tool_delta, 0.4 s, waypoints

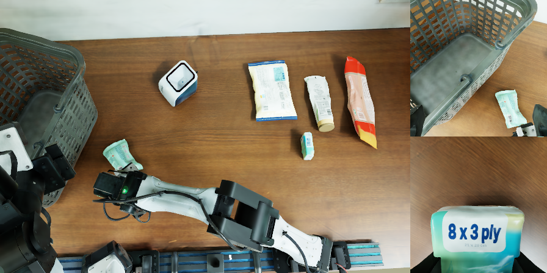R -163 893 158, -6 99 16, 78 -6 63, 44. L -317 544 170, -32 62 71, 91 0 41, 89. Camera 919, 0 93 36, 100 0 0

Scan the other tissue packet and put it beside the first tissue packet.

R556550419503520505456 L500500500500500500501
